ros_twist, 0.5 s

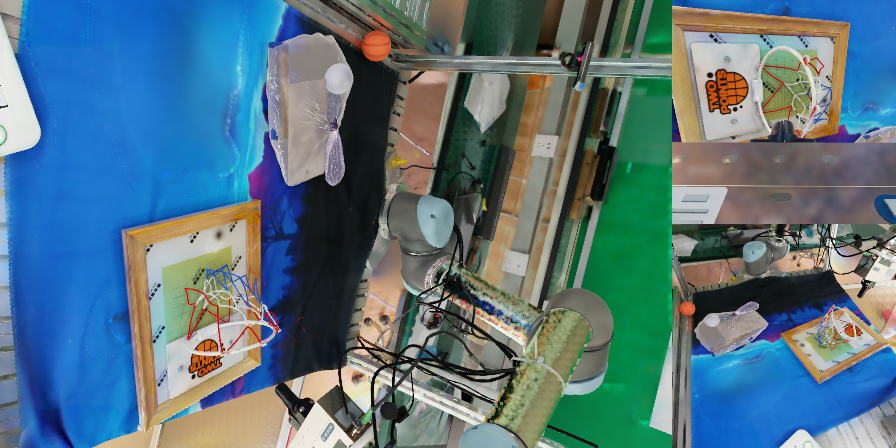R 525 273 206, 11 -42 -90, 22 -87 44, 0. Camera 1091 -68 661, -80 10 -59, -59 -18 78

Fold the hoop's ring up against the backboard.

twist: {linear: {x: 0.015, y: -0.055, z: -0.005}, angular: {x: 0.09, y: 0.03, z: 0.00}}
gripper: {position: 0.000}
